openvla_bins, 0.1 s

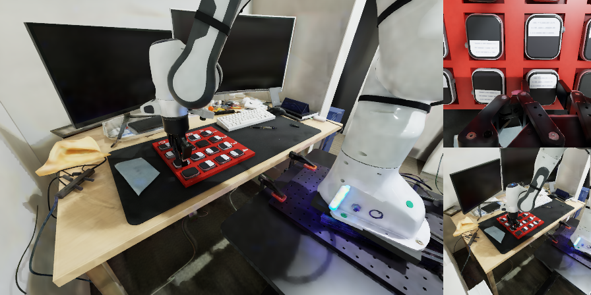R -137 43 587, 0 86 51, 60 41 -69, 41. Camera 368, 1 -86 -52

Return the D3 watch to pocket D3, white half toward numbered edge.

128 128 128 128 128 128 80
